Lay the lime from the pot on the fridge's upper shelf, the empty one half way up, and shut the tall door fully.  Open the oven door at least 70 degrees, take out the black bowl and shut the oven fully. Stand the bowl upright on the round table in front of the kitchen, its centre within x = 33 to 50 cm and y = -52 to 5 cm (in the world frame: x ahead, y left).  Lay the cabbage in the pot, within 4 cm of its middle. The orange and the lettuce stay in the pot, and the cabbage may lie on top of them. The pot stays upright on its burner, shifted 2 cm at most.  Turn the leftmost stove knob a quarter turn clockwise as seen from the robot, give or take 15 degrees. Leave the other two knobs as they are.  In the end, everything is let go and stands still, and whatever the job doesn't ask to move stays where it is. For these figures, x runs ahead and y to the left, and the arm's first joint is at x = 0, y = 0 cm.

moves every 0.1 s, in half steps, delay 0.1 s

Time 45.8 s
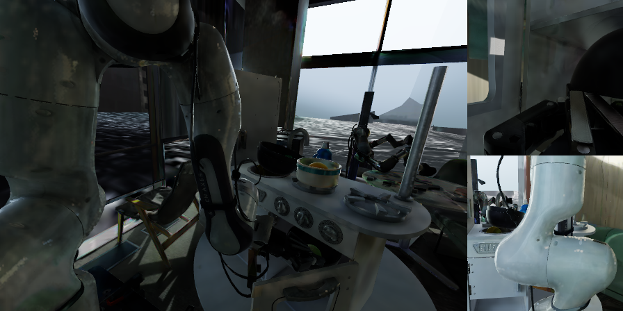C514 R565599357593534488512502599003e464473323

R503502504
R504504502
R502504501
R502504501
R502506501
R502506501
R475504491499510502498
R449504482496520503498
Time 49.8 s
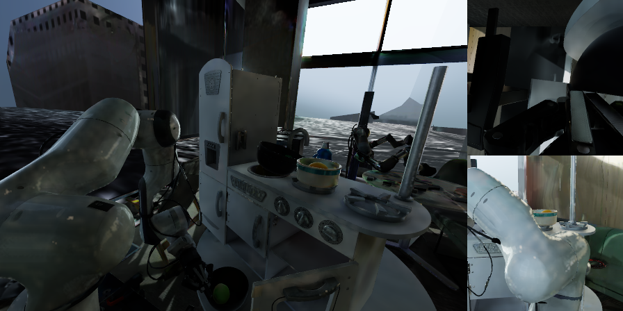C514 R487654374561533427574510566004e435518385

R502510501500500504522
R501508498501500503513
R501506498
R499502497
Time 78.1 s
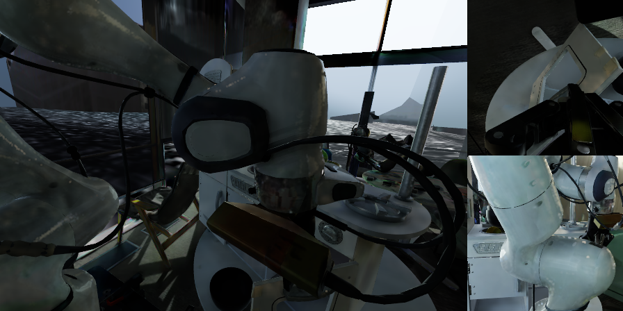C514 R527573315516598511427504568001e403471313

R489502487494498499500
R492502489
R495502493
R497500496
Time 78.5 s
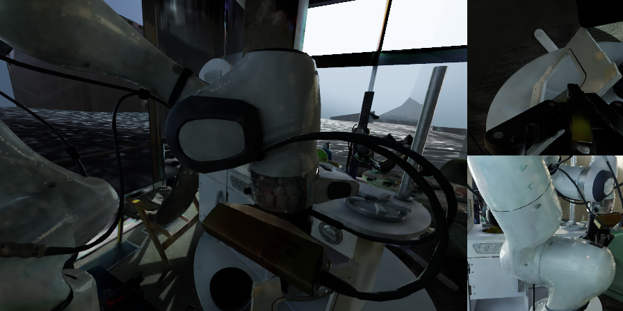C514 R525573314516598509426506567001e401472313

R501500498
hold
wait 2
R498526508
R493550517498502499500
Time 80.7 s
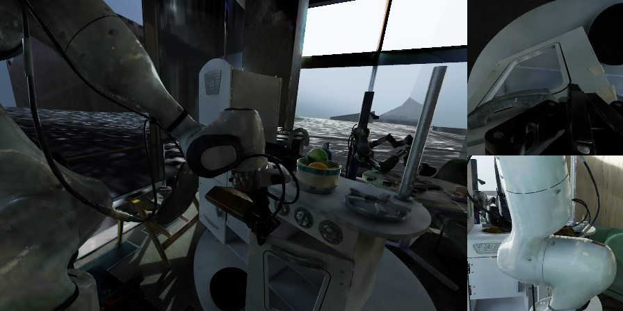C514 R524588363527596511440508579001e415468317

R525552586537514470500
R527552580534512470500
R535546571525512479500
R541544563519510485500
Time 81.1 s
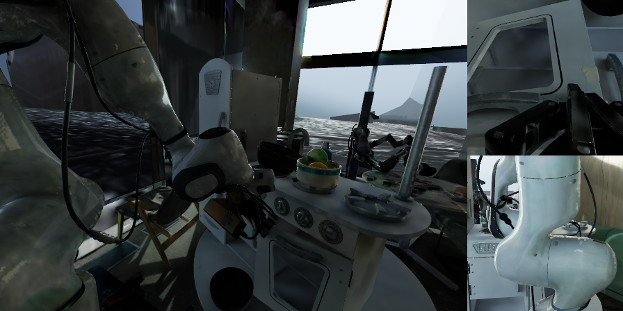C514 R528592375545585526445504584001e428466318

R546538554510510494500
R549528553509510500500
R543518548507508504500
R537512542504504505500
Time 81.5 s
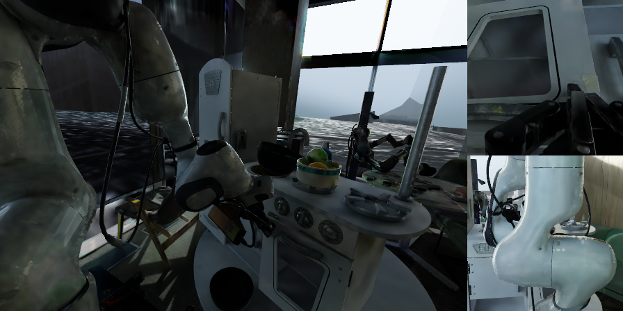C514 R533596380550582527449502586001e441467321

R526510528
R517510518
R510512515
R507512513
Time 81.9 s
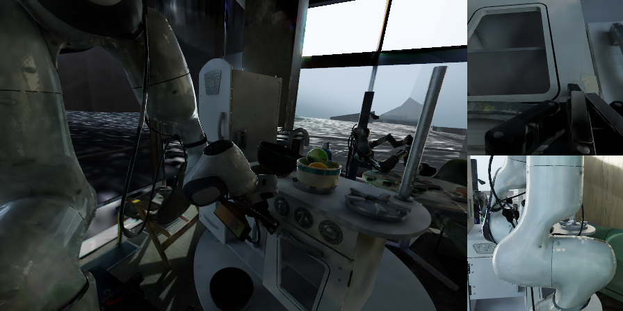C514 R535596382550582528450502586001e445468323

R506512510
R506510510
R506510510
R506506510
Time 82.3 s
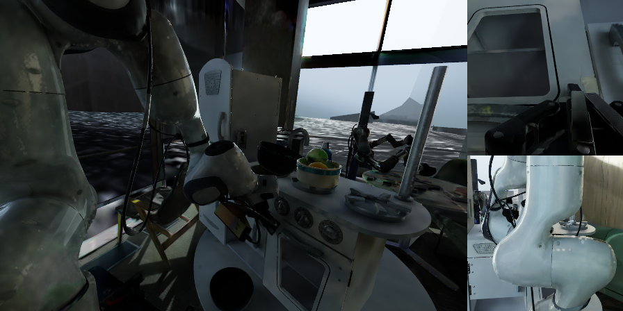C514 R536596383549583527450501587001e446468324

R506502510
R506498510
R506496510
R506494510
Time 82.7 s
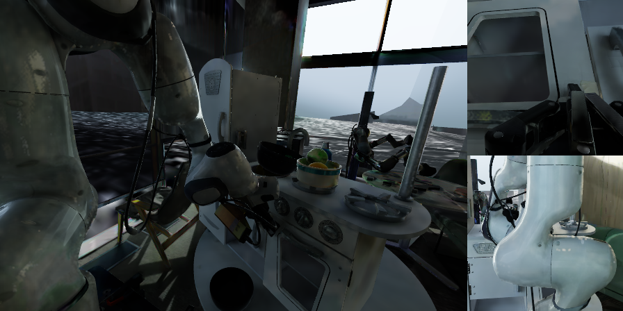C514 R535598383549583527450501587001e446468324

R506494510
R506494510
R506494510
R506494510
R488482496
R471470482
R457442466500496500540
R441414448499494502540
R446386440497490505540
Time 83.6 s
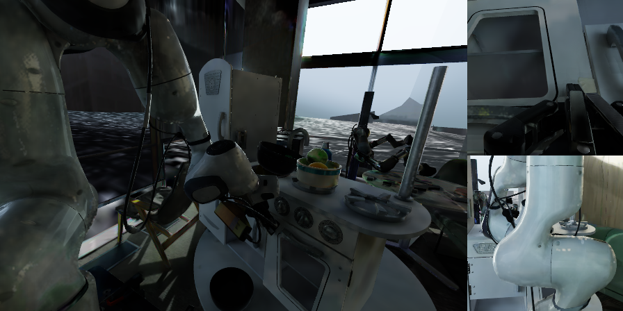C514 R534594383547583529449499586012e439468322

R454372428492488507539
R472366433489488508530
R483370439486488509521
R488396455486492509513
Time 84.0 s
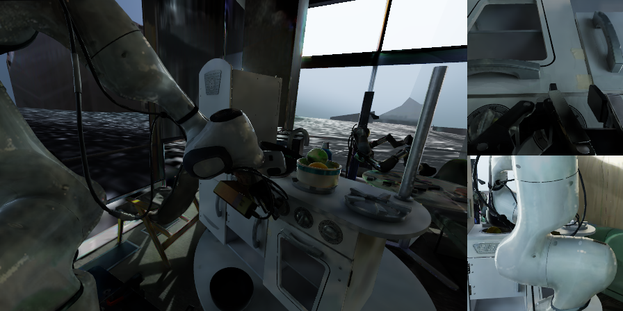C514 R533576380542585532442498581042e419467317

R493420467489496508500
R492458473492500507500
R487488473494504508500
R485506474494506508500
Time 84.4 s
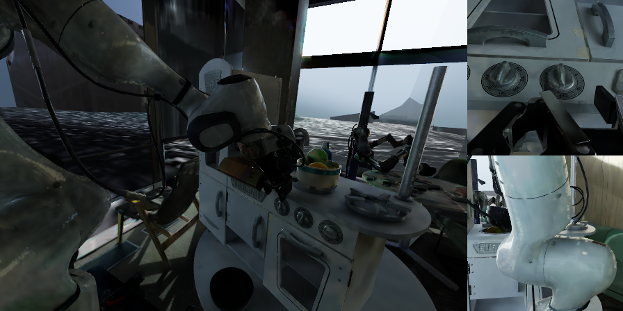C514 R534563378539586532437499578051e407470316

R483512473494506506500
R484512475494506506500
R484512475494506506500
R484510478495506504500
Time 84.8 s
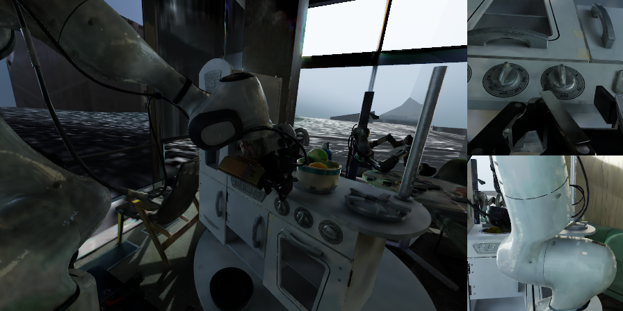C514 R534563378538587531437499578051e407470316

R487506482497506501500
R489504487
R490502493
R492500498
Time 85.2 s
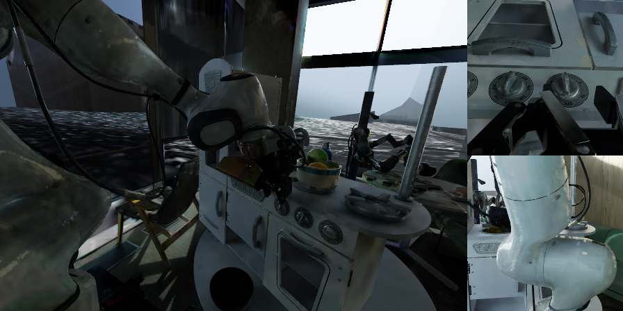C514 R533564375537588529440500580051e406470316

R495500502
R497500505
R499502506
R502502505
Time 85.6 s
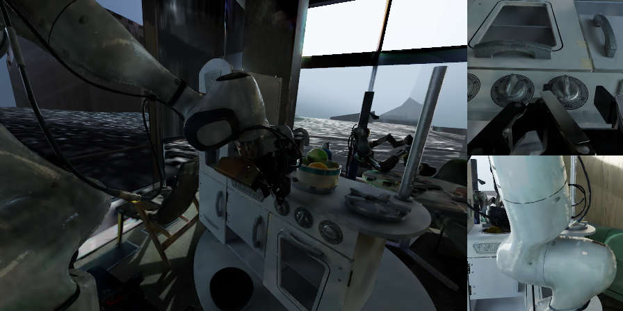C514 R532564375538588528440500580051e404471316

R503502504
R504500502
R504502502
R504502502
R504502502
R504502502
R511520508500500500471
R520538513500500500471
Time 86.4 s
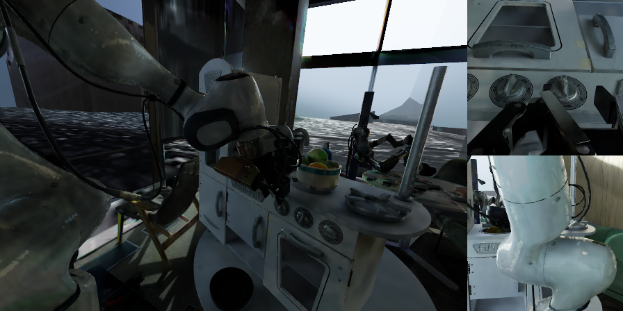C514 R532564375537588529440500580050e405471316

R527552517500500500473
R530558520500498500483
R529552518500498500492
R527540517
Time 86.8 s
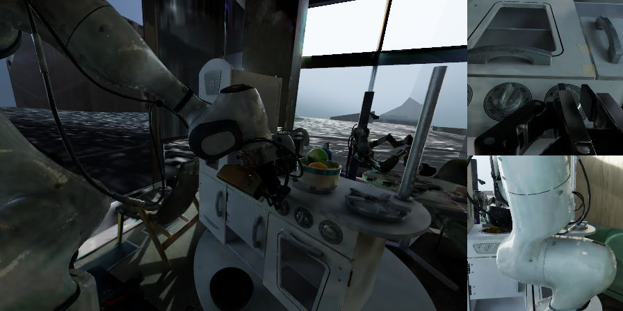C514 R534572376537589528440500580022e412469317

R526528516
R523518517
R522508514
R518500512
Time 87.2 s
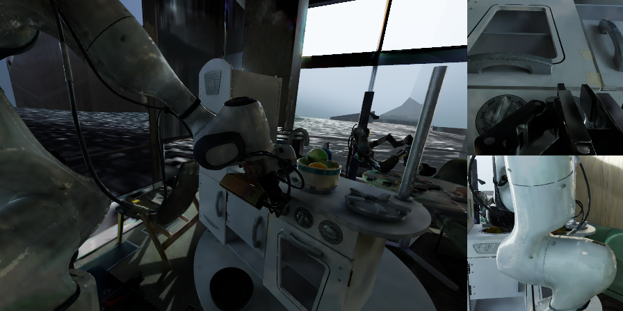C514 R535576378536589528440499580022e418467318

R518496509
R517494507
R515494506502498496479
R515494506502498496479
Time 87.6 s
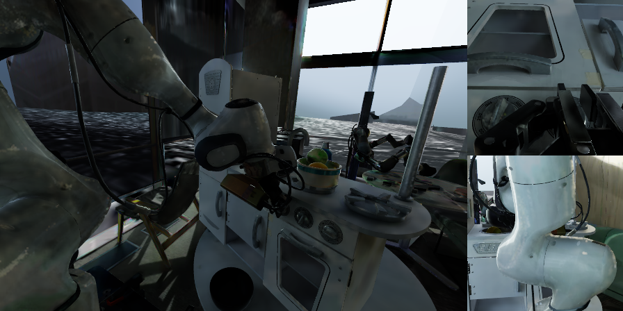C514 R536576378536589528440499580019e419467318

R513496505501498498482
R509496505501498498491
R509496505501498498492
R509496505501498498492
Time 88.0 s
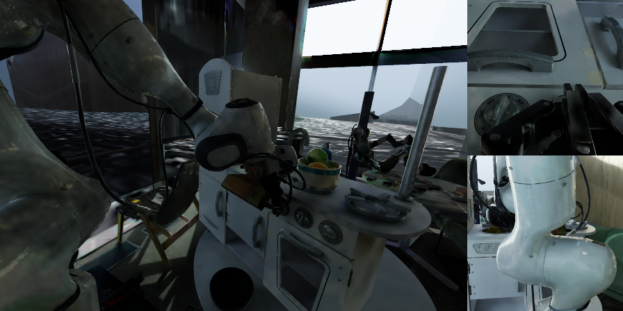C514 R536576378537589528440500580009e420467318

R509496505501498498492
R509496505
R509496505
R509496505
R509496505
R509496505
R509496505
R509496505
R509496505
R509496505
R509496505
R509496505
R509496505
R509496505
R509496505
R509496505
R509496505
R509496505
R507496508514498508492
R506496510526498519492
R505496512540498528492
R505494512547498534492
R505494512549498535492
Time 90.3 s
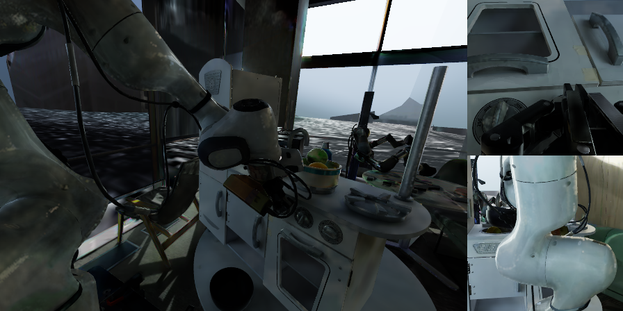C514 R536576378530587538440486579009e422466316

R505494512552498534492
R505494512551500532492
R506492510551502532492
R506492510552502530492
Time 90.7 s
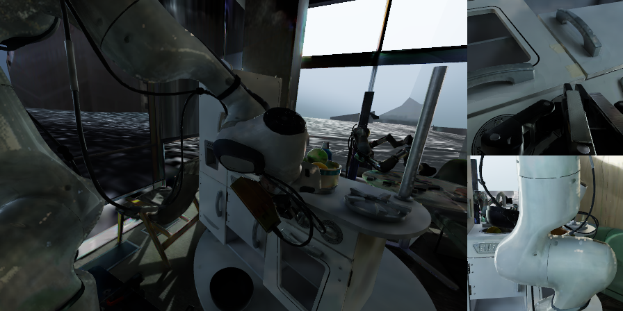C514 R535576380513578561447454571009e430466312

R506492510552504530492
R506492510554504531492
R507490508554506531492
R507490508554506531492
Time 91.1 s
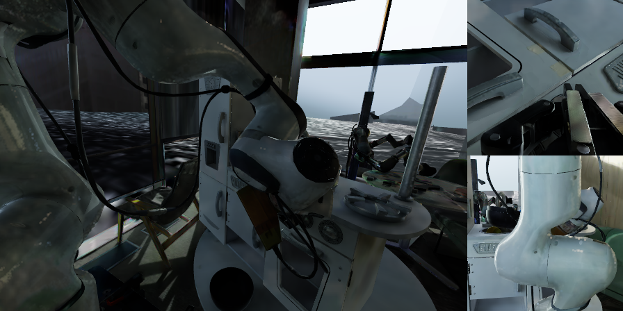C514 R534575380504564577456433559009e436466311

R507490508553506533492
R508490506553506533492
R508490506553506533492
R509490505553508533492
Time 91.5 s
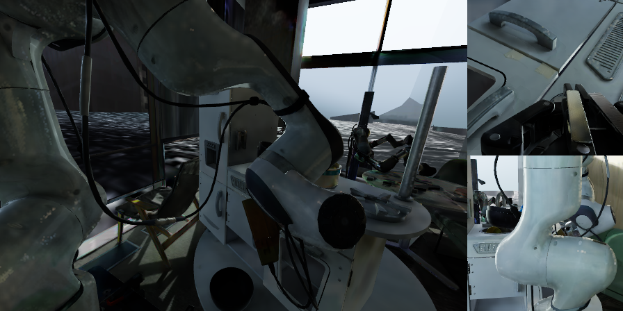C514 R534574381497541591472412538009e448467311

R509490505553508533492
R509490505552508534492
R510490503552508534492
R510490503546508529492
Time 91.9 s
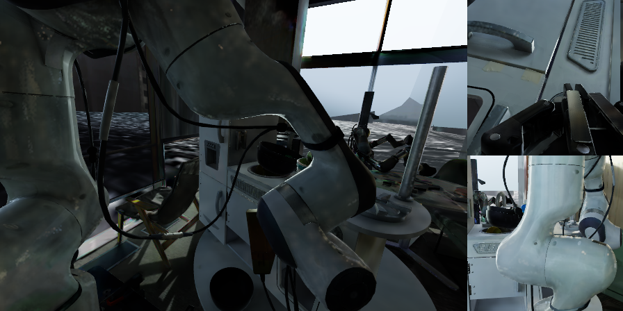C514 R533573382495520598487403519009e458470311

R511492501539506525492
R511494501526506516492
R511496501515504510492
R511498501507504504514
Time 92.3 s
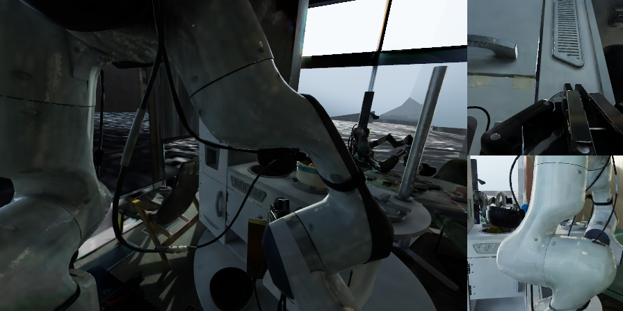C514 R533572382496502600499400502009e467473311

R511498501504504502512
R511498501504504502512
R511496501
R506492501
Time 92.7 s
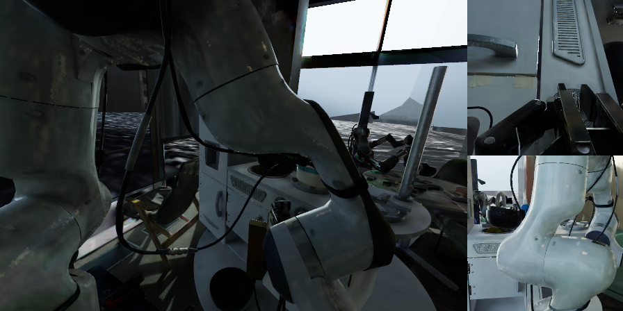C514 R534573382497501600500400501021e468474311

R504490502
R501488503
R501488503
R501488503
R501490503
R501490503
R501492503
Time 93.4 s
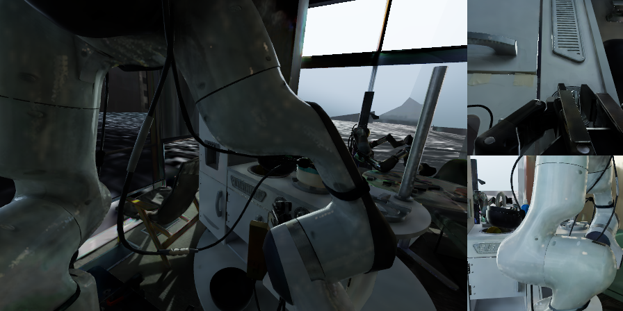C514 R535573382497500600500400500021e469474311

R501494503
R501494503
R501496503
R501496503
R501496503
R501496503
R501496503
R501496503
R501496503
R501496503
R501496503
R501496503
R500496482
R499496463
R493498437500512500540
R481502417499522502540
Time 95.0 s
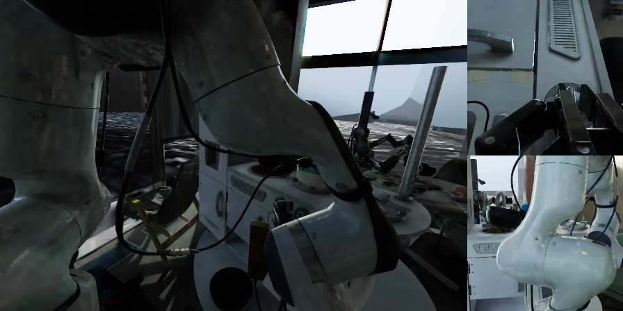C514 R536572380499499600500400499022e468474311

R467504417499524502540
R455504424499524502539
R456502451499516502530
R460502472499510502521
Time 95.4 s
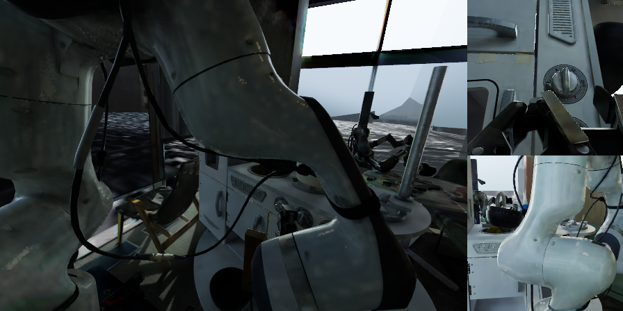C514 R536572369510499599500400499053e465472308

R467504489497504501513
R472508494497500501505
R474512493
R476514494
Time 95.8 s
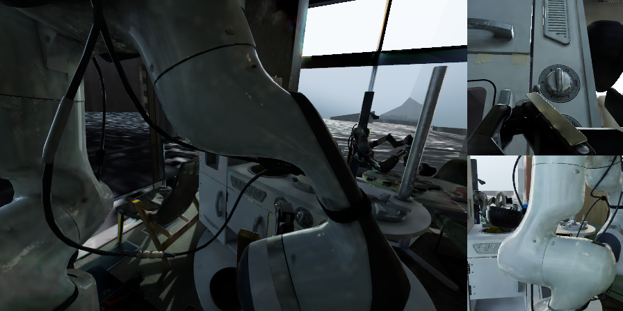C514 R535570368513498599500400498070e462471307

R476514494
R482510495
R488506496
R494504499
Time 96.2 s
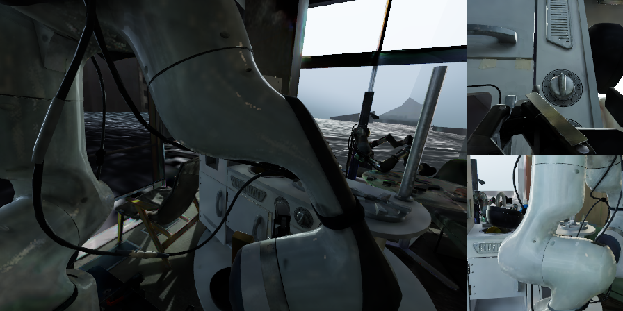C514 R532572367514498599500400498071e461471307

R496502500
hold
hold
hold
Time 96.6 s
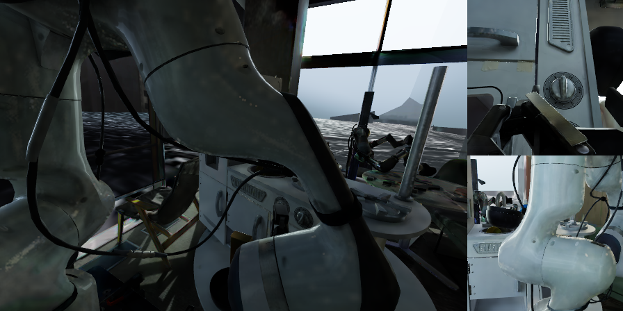C514 R532572367513500599500400500071e460471306

hold
hold
hold
hold
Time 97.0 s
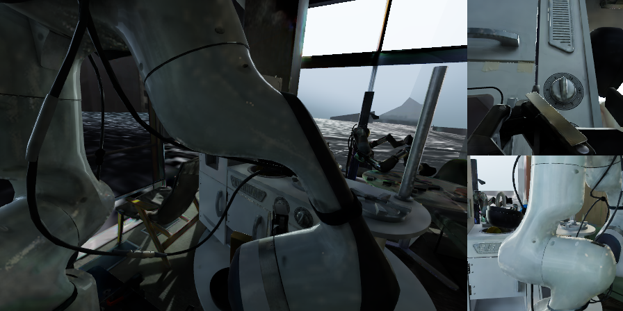C514 R531572367513500599500400500071e460470306

hold
hold
hold
hold
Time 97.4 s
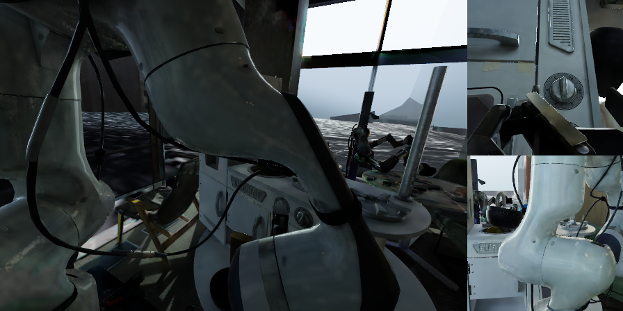C514 R531572367513500599500400500071e460470306

hold
hold
hold
hold
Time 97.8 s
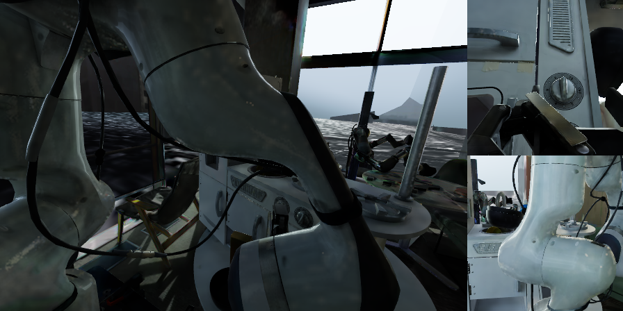C514 R531572367513500599500400500071e460470306

done
